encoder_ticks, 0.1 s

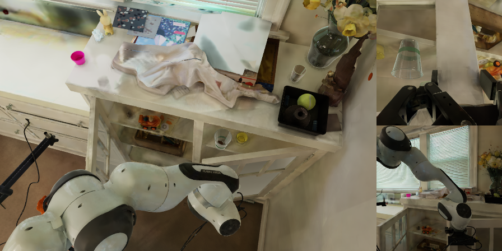R joints 14 52 -28 -102 101 124 -136, 673 -17 -198, 43 57 -70, -79 62 2, 58. Camera 385 -172 887, 32 31 -89, 69 -72 0
2205,2641,1726,882,3202,3455,504,58

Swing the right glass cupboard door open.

2167,2642,1700,879,3127,3384,464,17
